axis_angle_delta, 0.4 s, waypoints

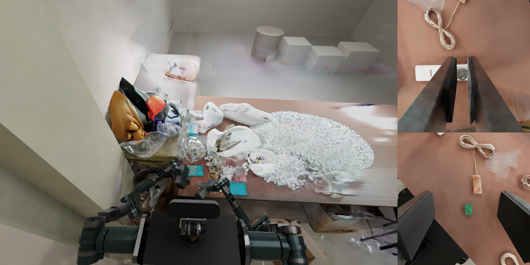R 402 -33 40, 32 32 -89, 73 -68 1, 56. L 448 61 31, -5 -34 -94, -99 15 -1, 9. Camera -123 -5 1278, 66 0 -75, 3 -100 3

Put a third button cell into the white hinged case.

right position: 0.0 -0.1 -0.2; rotation: 0.30 0.37 -0.88 0.1; gripper: 5.6
left position: 0.0 0.0 0.0; gripper: 0.6
